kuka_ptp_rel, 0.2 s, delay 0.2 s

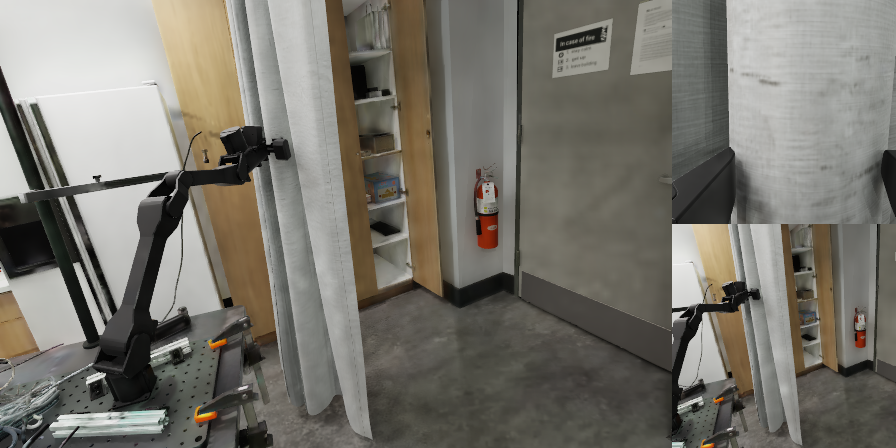R joints 57 129 119 25 3 7, 372 555 410, 57 78 26, 82 -55 -13, 53. Camera 337 -619 470, 16 94 -31, 96 -21 -16

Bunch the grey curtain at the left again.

PTP_REL {A1 -2.12, A2 -8.60, A3 -9.25, A4 -5.00, A5 4.99, A6 -1.67}
GRIP(68.1)
